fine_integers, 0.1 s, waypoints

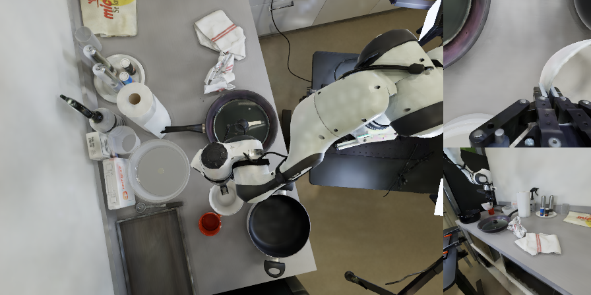R 552 298 174, -8 18 -98, -33 92 20, 5. Camera 554 298 1185, 1 -13 -99, -100 -8 0
55194,29810,17401,5363,-30359,-2981,535

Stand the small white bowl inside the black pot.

48777,31945,19604,5045,-30512,-2852,42
